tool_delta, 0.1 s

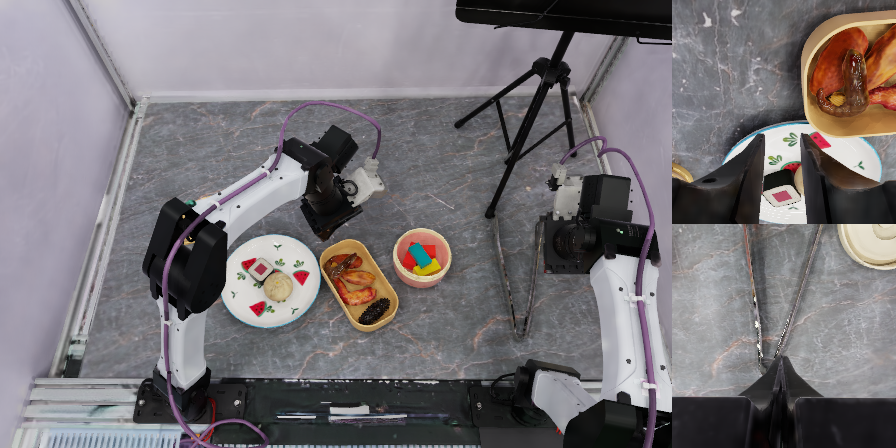R 348 813 379, 1 88 47, 100 0 -1, 0. L -49 883 489, 23 97 10, 42 -1 -91, 25. Camera 969, -3 87 49, 100 3 0

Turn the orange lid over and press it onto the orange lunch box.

R500500500500500500500 L471477481497507505499
